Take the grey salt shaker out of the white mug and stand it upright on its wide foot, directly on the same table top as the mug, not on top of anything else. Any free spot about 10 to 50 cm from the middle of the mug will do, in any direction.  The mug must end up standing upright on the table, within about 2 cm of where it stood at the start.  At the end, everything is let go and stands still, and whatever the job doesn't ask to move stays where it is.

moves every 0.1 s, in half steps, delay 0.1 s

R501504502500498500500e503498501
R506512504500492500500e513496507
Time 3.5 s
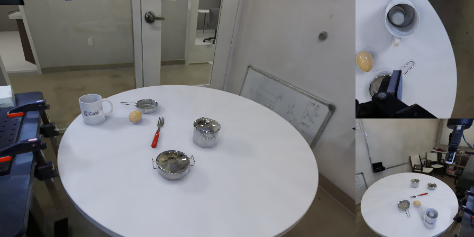C531 R415512434493599511434488575087e344413339

R513526507501482497500e525492514
R521544514500470496500e541488524
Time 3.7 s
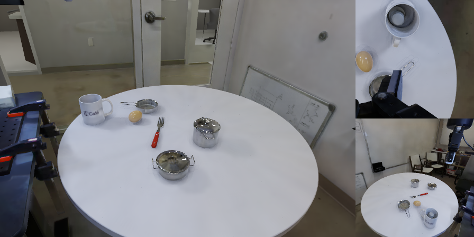C531 R415513434493599510433488574087e345413339

R527564518502460495500e558484536
R531582518499450494500e573482546
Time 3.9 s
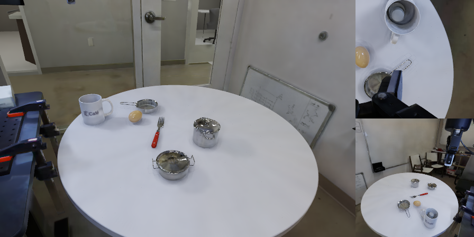C531 R416515436494599510428488569087e347412341

R536598518499442494500e583482559
R536612518498434492500e592486568
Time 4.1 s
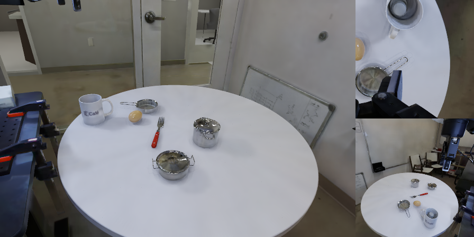C531 R418521437494599510420489559087e352411344

R533622517498428492500e598490579
R528632515498422492500e600496584
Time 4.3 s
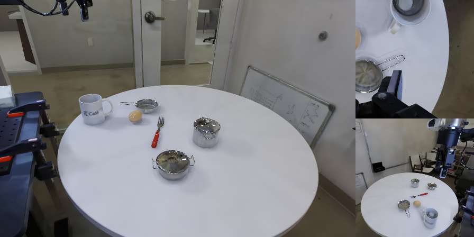C531 R421529438494599509411491545087e358410348

R523638511497420490500e599504591
R519640506497418490500e595512596
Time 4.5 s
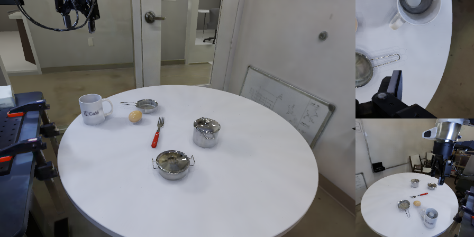C531 R422538439495600507404493527087e365410354

R513640500496416491500e590520598
R508636494496418491500e582526597
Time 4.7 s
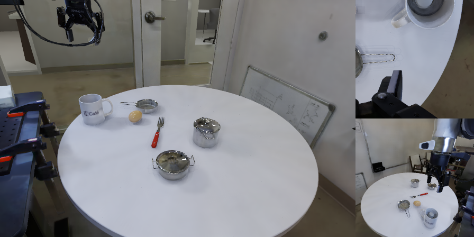C531 R423548439496600506400495507087e372411361

R506628490496420491500e574532595
R502620486496424493500e565536590
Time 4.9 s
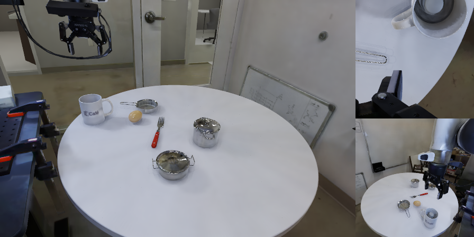C531 R423558439497600504401497487087e378412368

R500608482496430493500e556538581
R499594480496436493500e546536573
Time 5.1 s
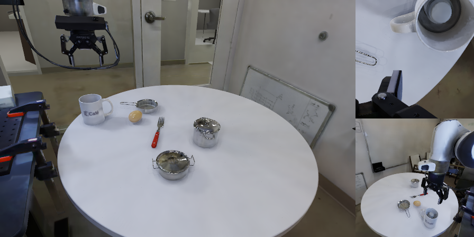C531 R423567437497600502405498469087e382415374

R498578483497446495500e537532560
R499560485500456496500e526526547
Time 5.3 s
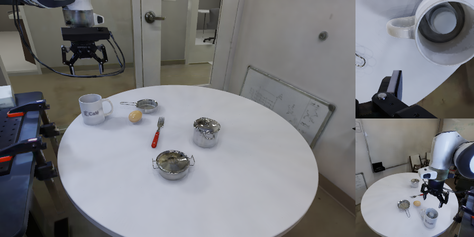C531 R423574436498600501411499454087e386417380

R502538490500468496500e515518530
R504520494500480496500e508510516
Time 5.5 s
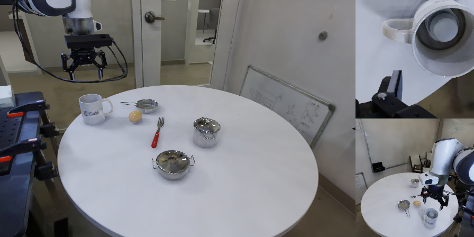C531 R422579435499600500416499445087e388420383

R505506497501490497500
R506498499501494497500
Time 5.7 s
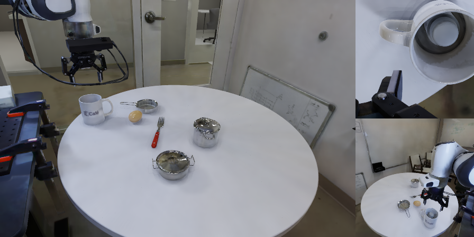C531 R422581434499600499418499442087e389421385

R507496501
R507496501
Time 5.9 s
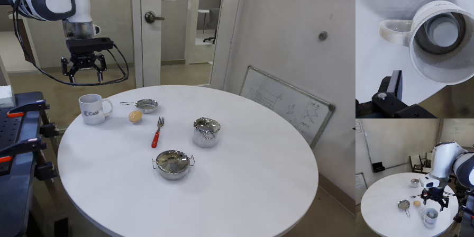C531 R422581434499600499419499442087e389421385

R506496499
R504496498
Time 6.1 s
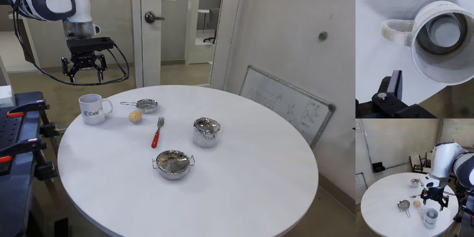C531 R422581434500600500419499441087e389421385

hold
hold
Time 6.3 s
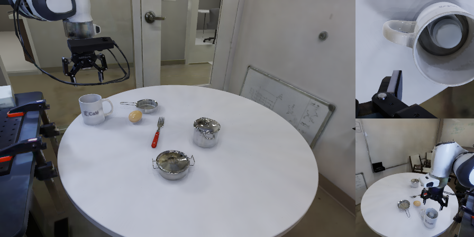C531 R423581434500600500420500440087e389421385

hold
hold
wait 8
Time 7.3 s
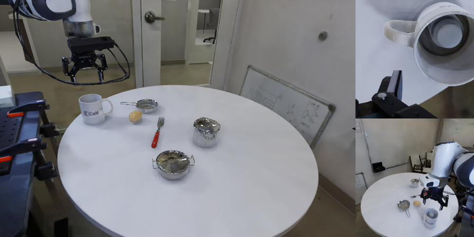C531 R423581434500600500420500440087e389421385

hold
hold
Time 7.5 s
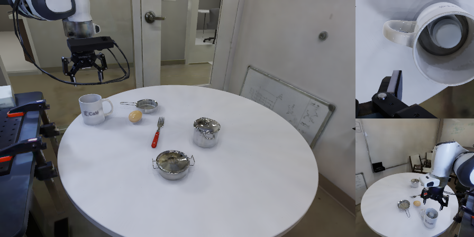C531 R423581434500600500420500440087e389420385

hold
R502506499500500500460
R503512496500500500460
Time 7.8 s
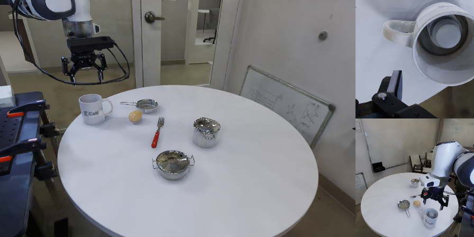C531 R423581434500600500420500440086e389420385

R504516494500500500460
R504522494500500500461
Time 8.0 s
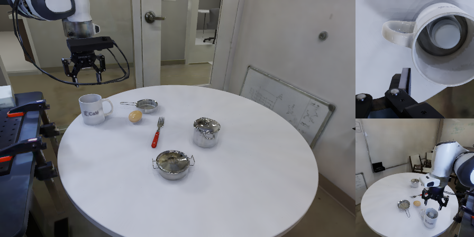C531 R423581434500600500420500440069e389420385

R506526495500500500471
R507528496500500500481
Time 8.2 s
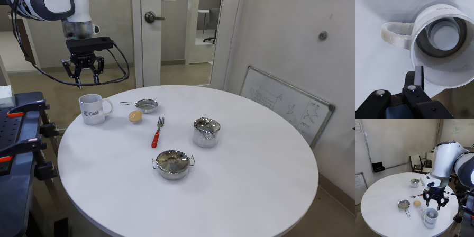C531 R422581433500600500420500440050e389420385

R507532496500500500491
R507536496
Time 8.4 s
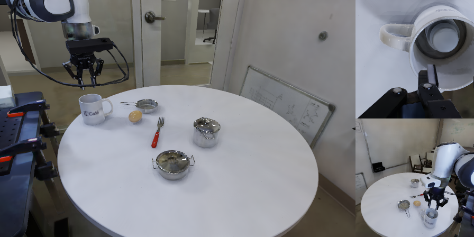C531 R423582433500600500420500441035e389421385

R507534496
R507536496
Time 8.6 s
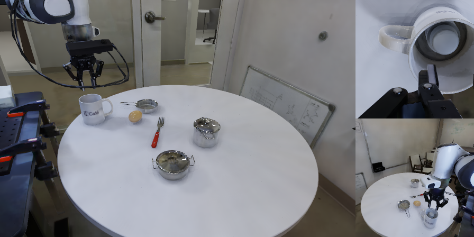C531 R423583432501600500420501441035e390421386

R510536497
R511534499
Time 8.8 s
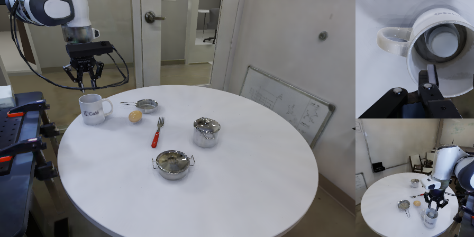C531 R422584432501600500419501441035e391422387

R511534499
R512536501
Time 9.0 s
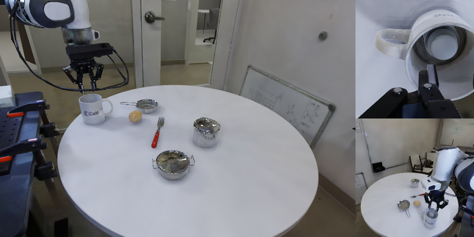C531 R422586432501600500419501441035e391423388

R513534503
R511536504
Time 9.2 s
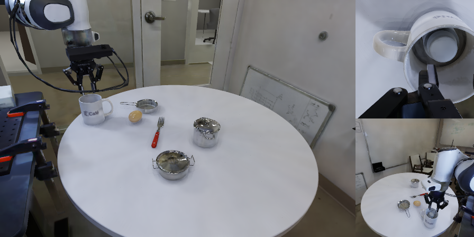C531 R422587431501600500420501441035e392424389

R512538505
R513536507
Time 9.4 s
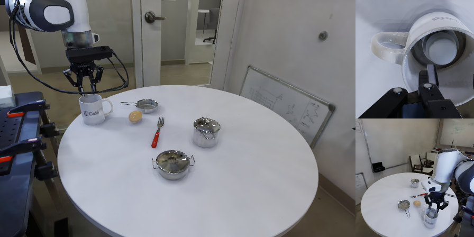C531 R422588431501600500420501441035e393424390

R513538507
R515538508
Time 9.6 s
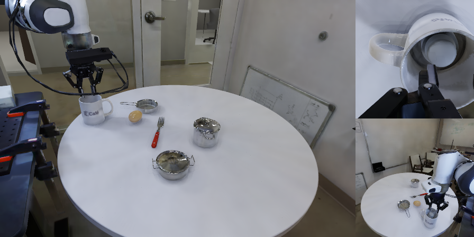C531 R422589431501600500420501441035e393425391

R515538508
R514540506
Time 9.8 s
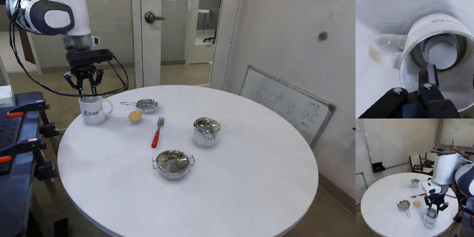C531 R422590431501600500420501441035e394426392

R514540506
R513540507
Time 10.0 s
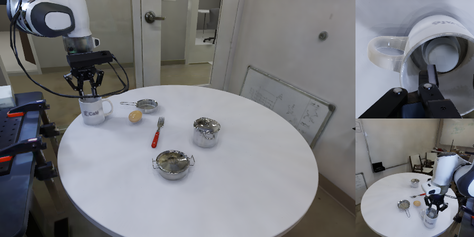C531 R422592430501600500420501441035e395427393

R513540507
R512542505
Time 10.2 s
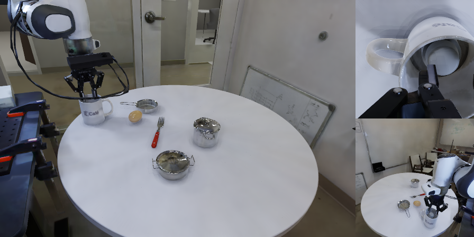C531 R422593430501600500420501441035e395428394

R512540505
R511542504
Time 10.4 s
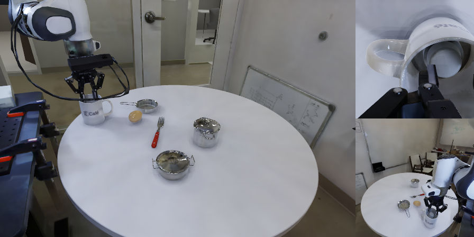C531 R423594430501600500420501441035e396429395

R508544503
R508544503
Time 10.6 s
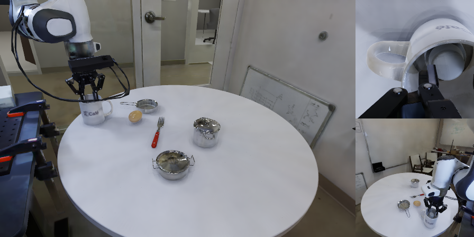C531 R423595430501600500420501441035e397430395

R506538504
R507532505
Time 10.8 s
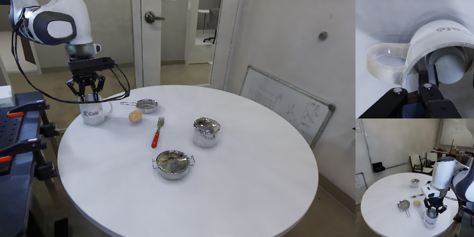C531 R423597430501600500420501441035e398431396

R507526505
R507524505
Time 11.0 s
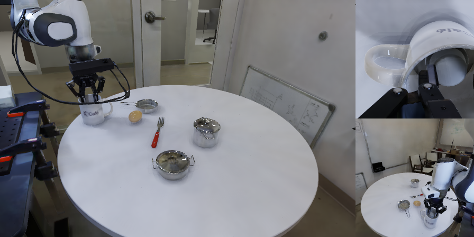C531 R423598430501600500420501441035e398432397

R507522505
R507522505
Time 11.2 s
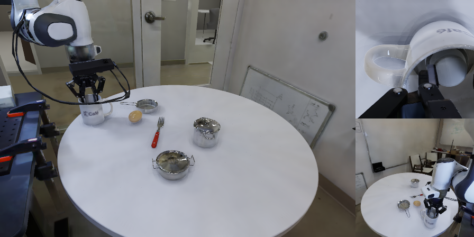C531 R423598430501600500420501441035e398432397

R505520506
R503516505
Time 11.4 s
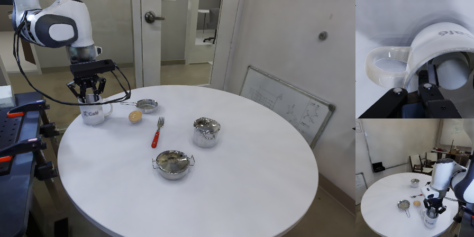C531 R424598430501600500420501440035e399432397

R501510506
R500502504
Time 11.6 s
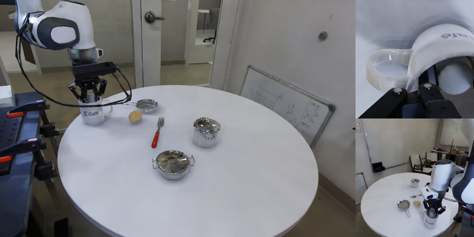C531 R424600430500600500420500440035e400434398

hold
R500496500
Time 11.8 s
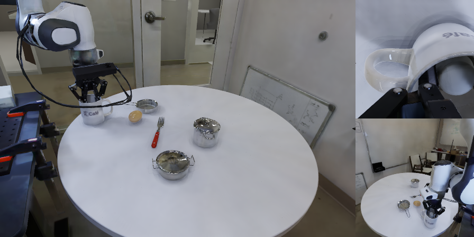C531 R424601431500600500420500440035e401435399

R500496500
R500496500
R500496500
R500496500
R500496500
R500496500
R500496500
R500496500
R500496500
R499496498
R499496498
R499496498
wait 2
R499498498500500500464
